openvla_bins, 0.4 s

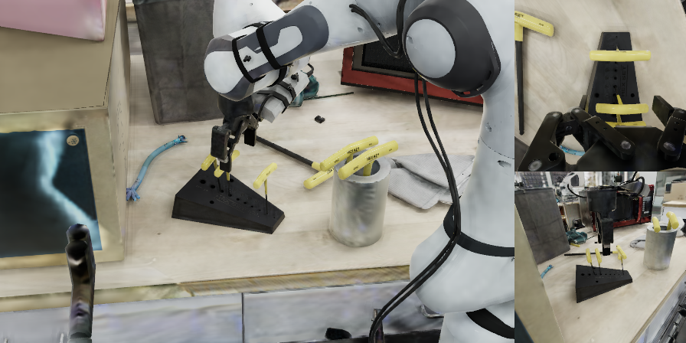R -36 -26 1448, -2 78 62, -48 54 -70, 87. Camera 996, 0 -79 -61

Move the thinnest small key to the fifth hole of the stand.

143 133 124 123 127 128 255
